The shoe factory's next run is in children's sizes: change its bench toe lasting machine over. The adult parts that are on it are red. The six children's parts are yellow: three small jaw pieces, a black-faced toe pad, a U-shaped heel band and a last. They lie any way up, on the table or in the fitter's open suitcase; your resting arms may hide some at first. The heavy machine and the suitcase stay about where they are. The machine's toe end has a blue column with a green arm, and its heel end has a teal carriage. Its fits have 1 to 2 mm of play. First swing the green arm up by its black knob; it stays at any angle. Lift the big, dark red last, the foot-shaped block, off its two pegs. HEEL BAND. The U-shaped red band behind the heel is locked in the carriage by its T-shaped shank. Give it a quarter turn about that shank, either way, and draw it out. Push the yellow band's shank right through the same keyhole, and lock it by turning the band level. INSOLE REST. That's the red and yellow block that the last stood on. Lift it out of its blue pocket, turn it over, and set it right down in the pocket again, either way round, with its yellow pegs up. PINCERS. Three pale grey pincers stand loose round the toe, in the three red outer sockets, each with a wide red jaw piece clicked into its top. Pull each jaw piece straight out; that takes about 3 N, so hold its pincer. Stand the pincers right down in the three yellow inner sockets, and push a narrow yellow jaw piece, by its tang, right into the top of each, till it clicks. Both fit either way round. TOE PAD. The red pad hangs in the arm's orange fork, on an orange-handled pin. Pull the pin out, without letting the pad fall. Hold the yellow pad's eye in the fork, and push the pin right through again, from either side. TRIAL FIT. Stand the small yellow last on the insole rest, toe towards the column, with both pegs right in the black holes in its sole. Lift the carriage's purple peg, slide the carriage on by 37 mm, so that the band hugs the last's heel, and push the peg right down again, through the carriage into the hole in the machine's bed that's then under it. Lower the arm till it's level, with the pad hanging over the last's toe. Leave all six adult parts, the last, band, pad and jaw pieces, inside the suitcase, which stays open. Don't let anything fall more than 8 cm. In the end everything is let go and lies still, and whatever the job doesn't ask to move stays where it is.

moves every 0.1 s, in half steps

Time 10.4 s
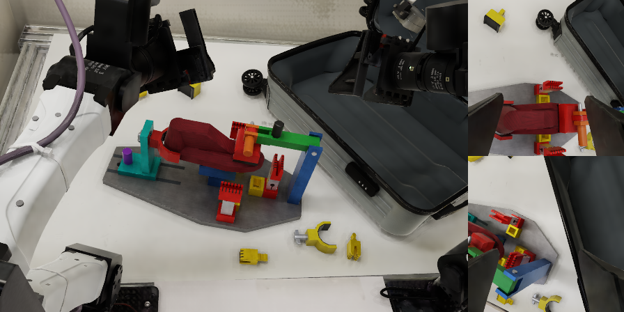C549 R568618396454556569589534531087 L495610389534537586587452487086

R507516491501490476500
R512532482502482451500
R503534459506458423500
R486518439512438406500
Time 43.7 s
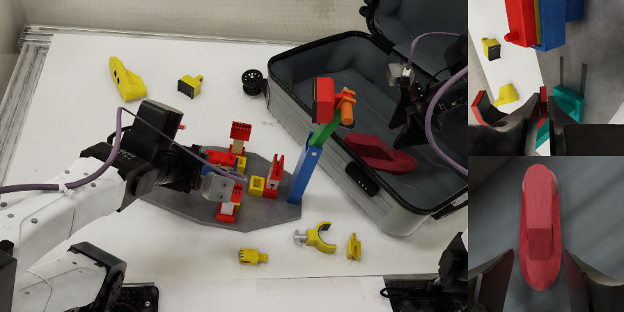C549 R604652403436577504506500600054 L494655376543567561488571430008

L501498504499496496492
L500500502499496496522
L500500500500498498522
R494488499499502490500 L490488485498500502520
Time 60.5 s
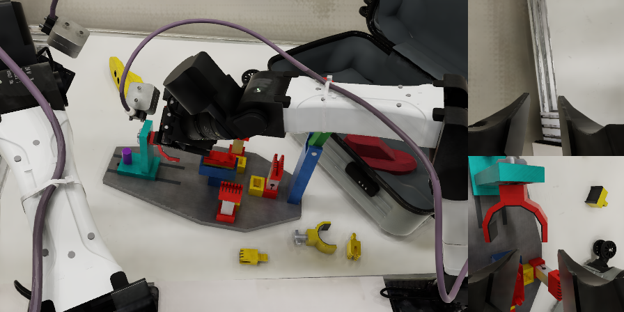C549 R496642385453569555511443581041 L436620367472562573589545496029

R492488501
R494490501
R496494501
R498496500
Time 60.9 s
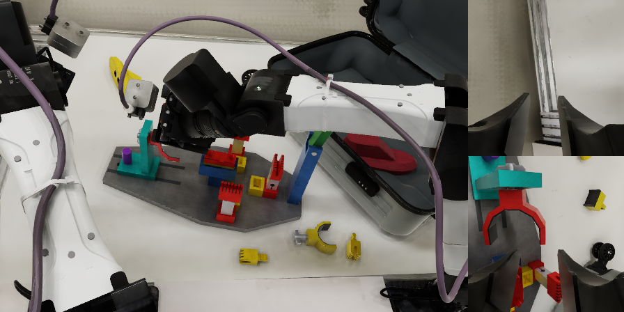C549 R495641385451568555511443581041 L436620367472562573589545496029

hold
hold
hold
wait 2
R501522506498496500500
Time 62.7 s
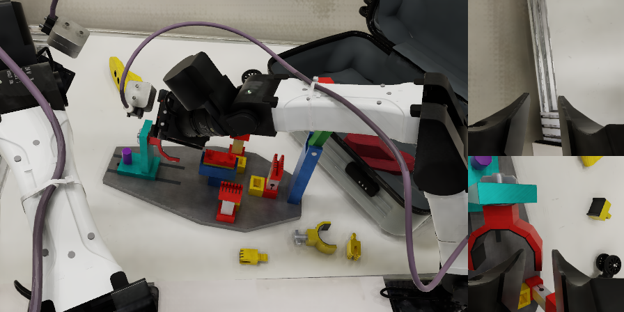C549 R493647391448567553511444582029 L436620367472562573589545496029

R496500499
R498502498500500500471
R498502498500500500471
R500502498500500500482
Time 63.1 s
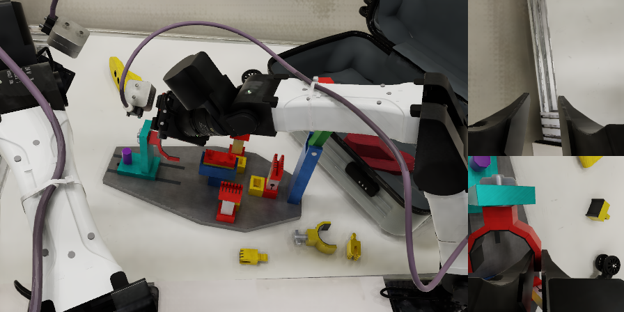C549 R492647391448567553511444582007 L436620367472562573589545496029

R500504498500500500494
R500502498500500500494
R500504498500500500494
R518502500508508485494
R538502501516518472494
R533492502524520469494
R527484503528522470494
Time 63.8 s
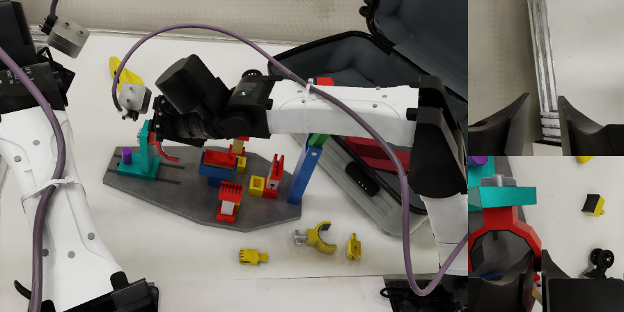C549 R492646391454567558511439578007 L436620367472562573589545496029

R519470508536518481494
R512456513543514492494
R511454511554512497494
R511450507564514500494
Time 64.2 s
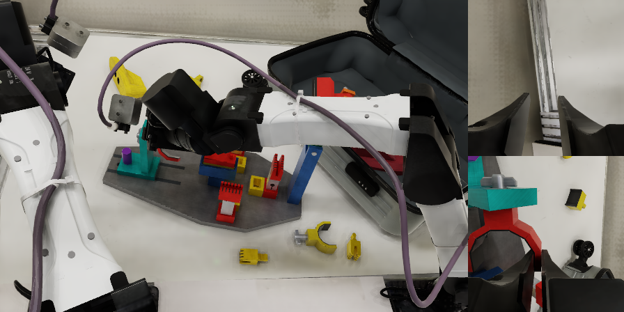C549 R492644390459561568508428569007 L436620367472562573589545496029

R512450502566512499494
R514452500563512500494
R512468498556510499494
R512482496550508495494
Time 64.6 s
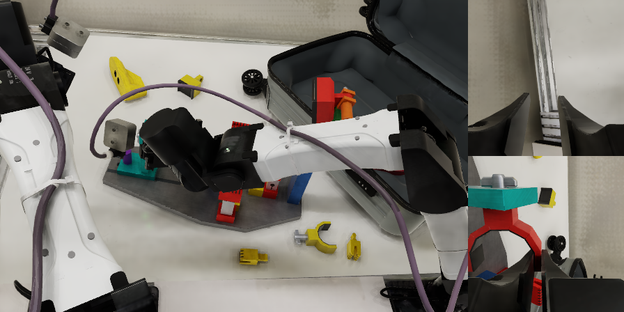C549 R492643388461541583505412546007 L436620367472562573589545496029

R514484496546508496494
R513486494542508497494
R513488492540508497494
R515488490538508497494
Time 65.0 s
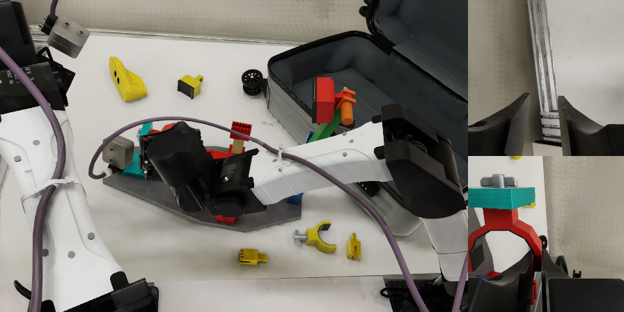C549 R492641387462524589503404527007 L436620367472562573589545496029

R515490490534508496494
R515490490532508496494
R517494490530506496494
R517496488530506496494
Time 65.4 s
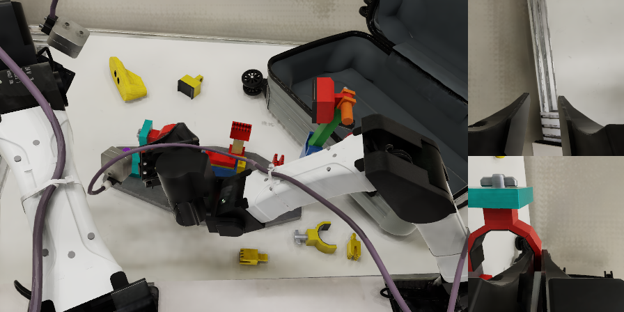C549 R492641386462511592501401513007 L436620367472562573589545496029

R517502490526506495494
R517506488523506493494
R517514490515506492494
R517520492509504491494
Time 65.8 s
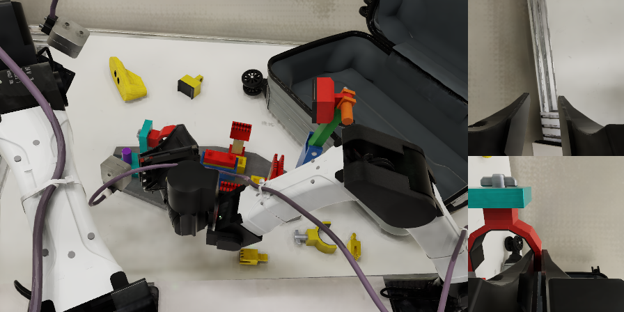C549 R492641385463502593500400502007 L436620367472562573589545496029

R508510497505500495494
R496500501504496497494
R504496499
R516492498
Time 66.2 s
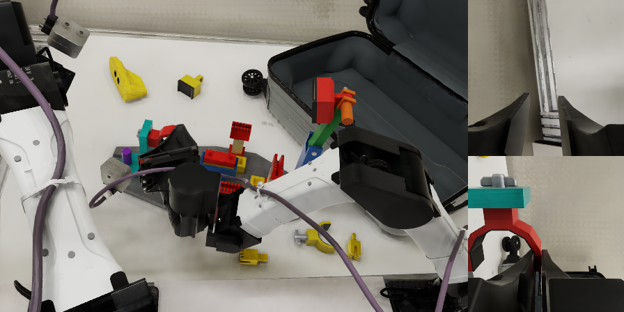C549 R492641385462500593500400500007 L436620367472562573589545496029

R520494495
R524494495
R520498495
R516502498
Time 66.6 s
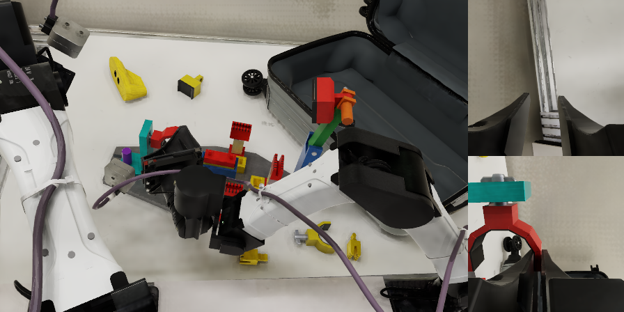C549 R493641384462499592502400500007 L436620367472562573589545496029

R512500498499500494494
R512500498499500494494
R512500496499500494494
R512500496499500494494
R512500498499500494494
R512500498499500494494
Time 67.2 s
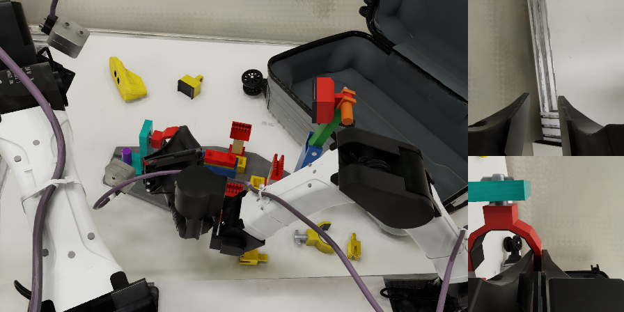C549 R493641384462499592503400500007 L436620367472562573589545496029

R510500499499500492494
R508500497499500492494
R504500499499500494494
hold
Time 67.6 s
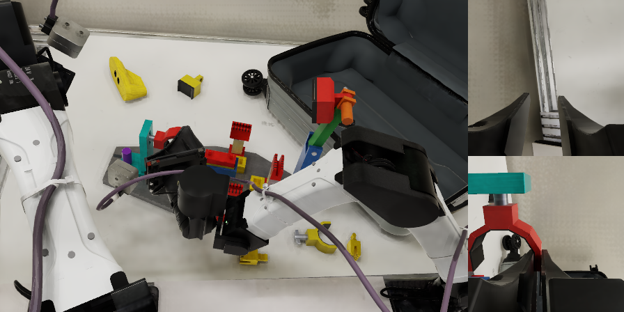C549 R494641384462500592501400500007 L436620367472562573589545496029

hold
hold
hold
hold
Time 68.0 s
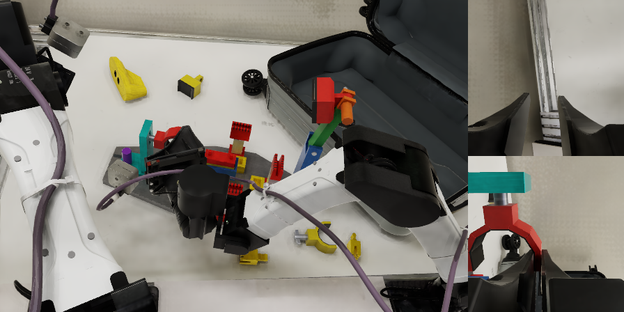C549 R494641384462500592500400500007 L436620367472562573589545496029

hold
R504500501
R508498503500496502494
R514500502499496504494
R516500502497494508494
R516502500497494508494
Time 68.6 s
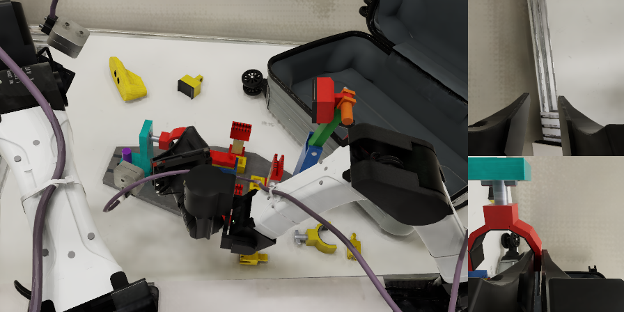C549 R496641384461501592499400501007 L436620367472562573589545496029

R516504500497494506494
R506482501497496504494
R492448503499498506494
R489408506498498512494
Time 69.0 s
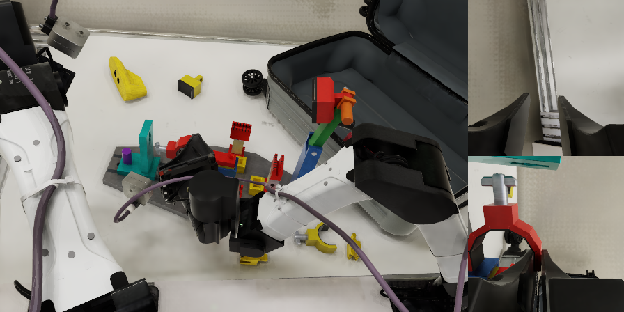C549 R499645384459507591490401503007 L436620367472562573589545496029

R489388506498498516494
R496364517493500523494
R504348530490502530494
R525340551483506541494
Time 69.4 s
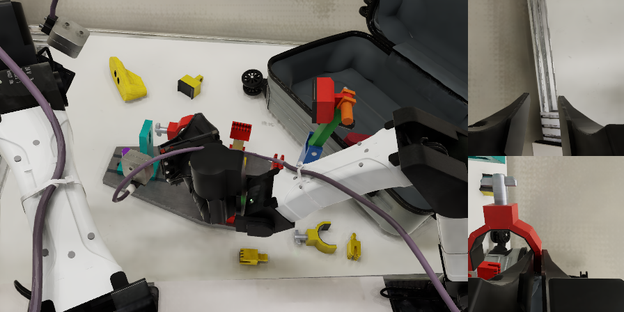C549 R500630385459509591491401506007 L436620367472562573589545496029

R541336567476508548494
R563352580471510554494
R576368587465512557494
R592398589461516560494
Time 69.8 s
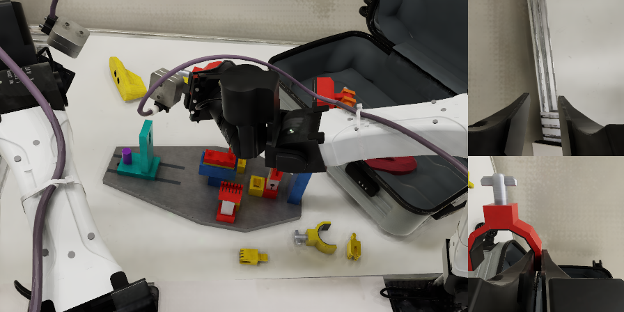C549 R512609398464513593512402518007 L436620367472562573589545496029

R602420587457518560494
R614450582454522563494
R621470577450526563494
R624490568450532565494
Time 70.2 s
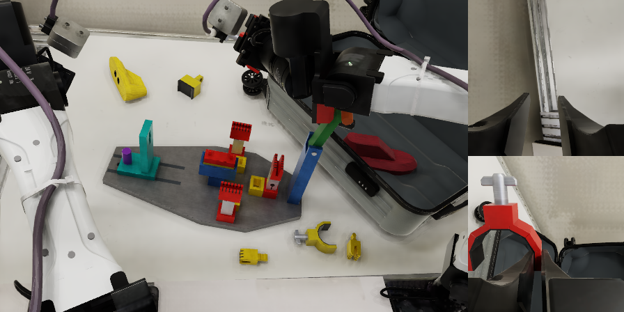C549 R533604412475526593537414534007 L436620367472562573589545496029

R623504560448536567494
R622524551451542569494
R619534543451546569494
R617556533452554565494
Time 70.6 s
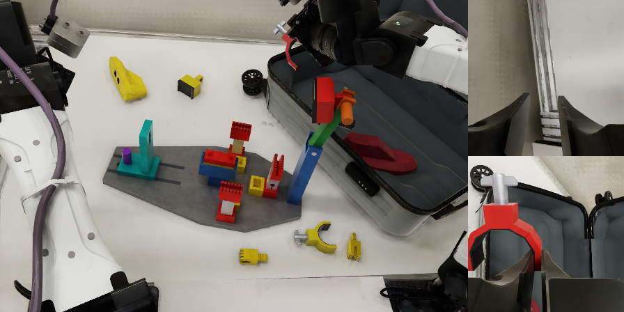C549 R557611421489546588564436542007 L436620367472562573589545496029

R616572525452558563494
R612584520455566560494
R607594518457570560494
R607596514461576558494
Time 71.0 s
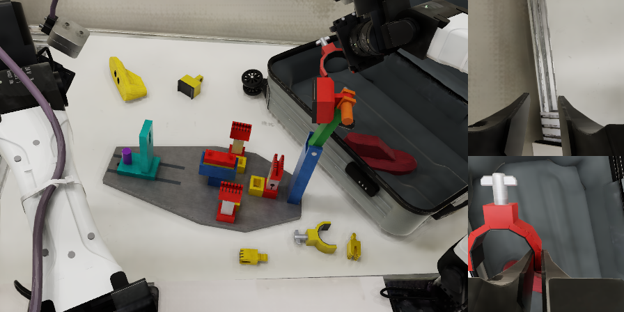C549 R579624424504565576589463527007 L436620367472562573589545496029

R606602510463580557494
R608606510469586555494
R606610508473590552494
R608612508478594547494
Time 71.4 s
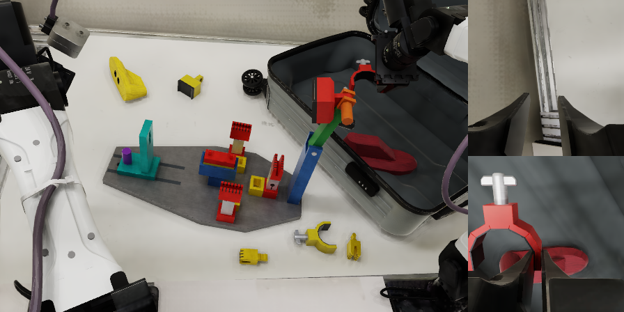C549 R600638422518579559598486490007 L436620367472562573589545496029

R608608512486594544494
R600598523497584537494
R591588534508574529494
R558578543515548518494
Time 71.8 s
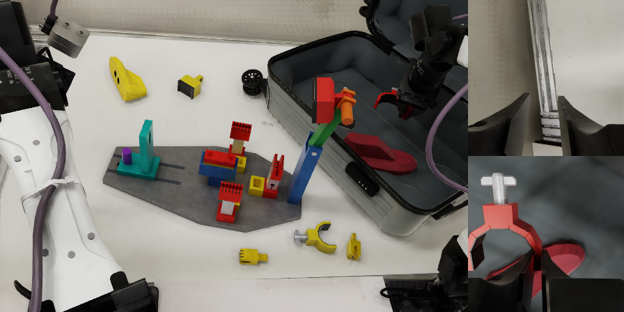C549 R616651420527586543589495454007 L436620367472562573589545496029

R531572550520528512494
R508570547517512506494
R498568545517504504494
R498562543514502502494
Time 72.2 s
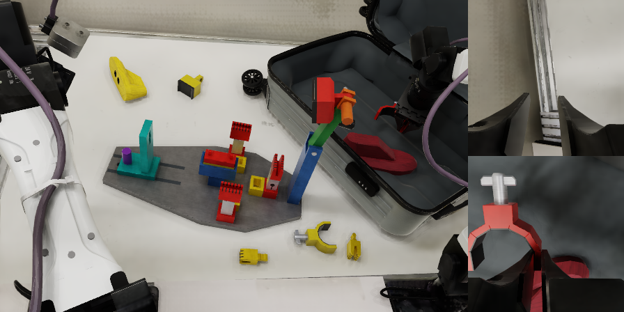C549 R621662420529587541583499445007 L436620367472562573589545496029

R497554537512500500494
R497542535510500501494
R498536529508500499494
R500526528508500499494
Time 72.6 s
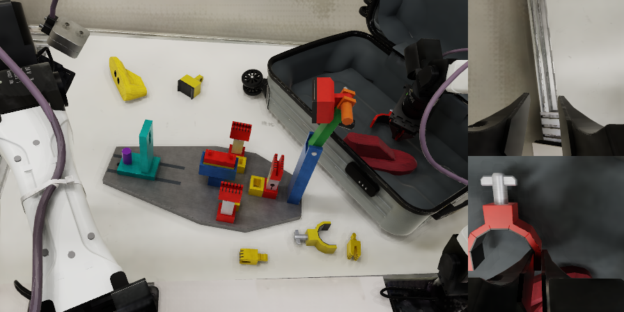C549 R621669420528586542583499445007 L436620367472562573589545496029

R499518526506500499494
R500512528508500499494
R500510528508500499494
R500510528508500499494
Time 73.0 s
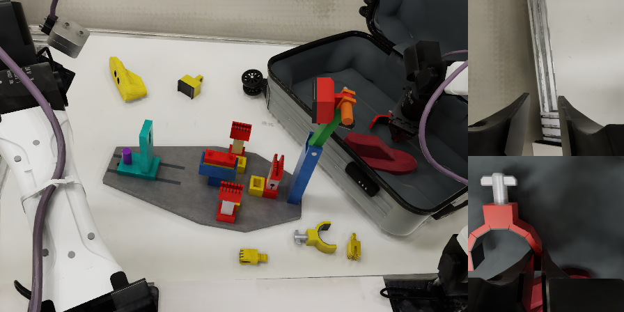C549 R621670420528586542583499445007 L436620367472562573589545496029

R501510526506500499494
R501510522
R502504518
R500494514
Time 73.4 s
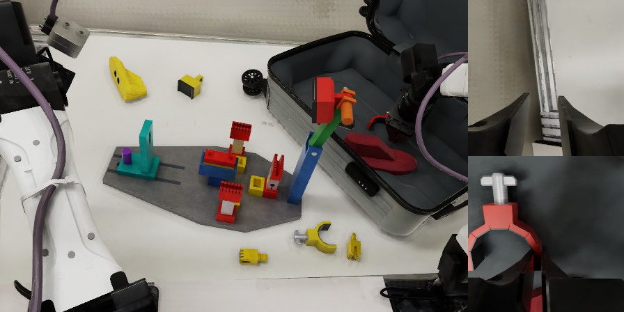C549 R620672422528586543584500445007 L436620367472562573589545496029

R502490512
R501490508
R503492506
R501492506
R501492506
R501492506
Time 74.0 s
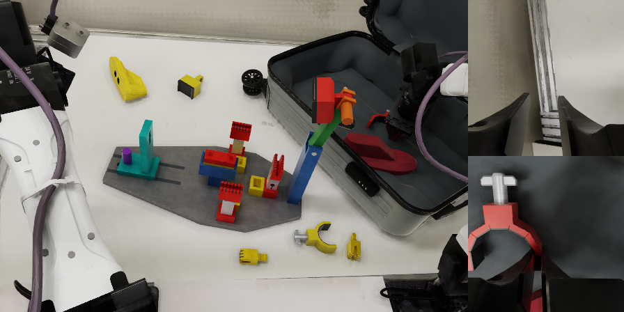C549 R620672423528585544584500445007 L436620367472562573589545496029

R501494504
hold
hold
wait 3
R502500498500502500524
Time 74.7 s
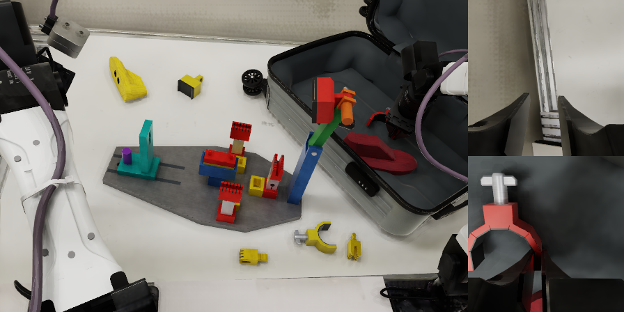C549 R620671424528585544584501445007 L436620367472562573589545496029

R502500498500502500524
R498470484500506498522
R496442472499510496500
R488420457497510496500
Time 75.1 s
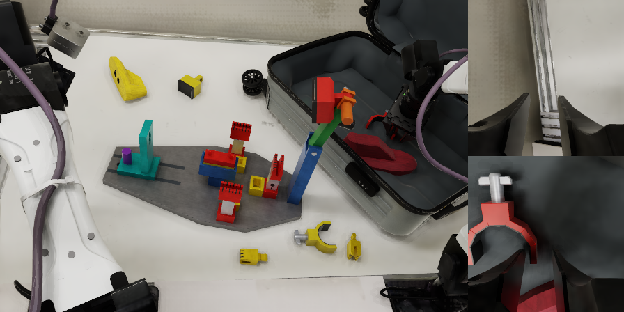C549 R621669422531585542583498444030 L436620367472562573589545496029

R477404449500506498500
R461404436496484501500
R449416422488466500500
R440418397479438495500
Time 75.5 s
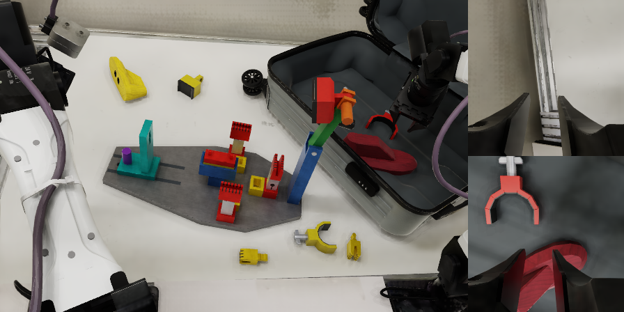C549 R616654415529584545586497449030 L436620367472562573589545496029

R427412376475416493500
R424424349470394490500
R429436328468382490500
R438456317468372488500
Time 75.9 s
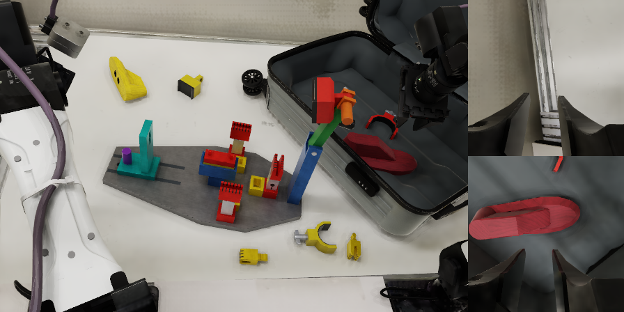C549 R606638398512586550599490493030 L436620367472562573589545496029

R446478307466366486500
R454504300464358489505
R459514298466350490505
R462530301471348498507
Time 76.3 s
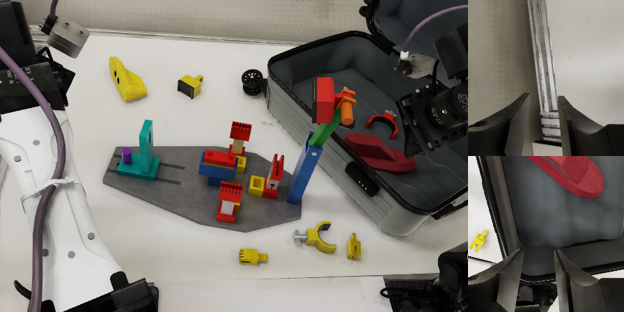C549 R599632373487589543582485555034 L436620367472562573589545496029

R460540306474344503500
R453556329478354513506
R446566352478364519500
R426570399483388526500
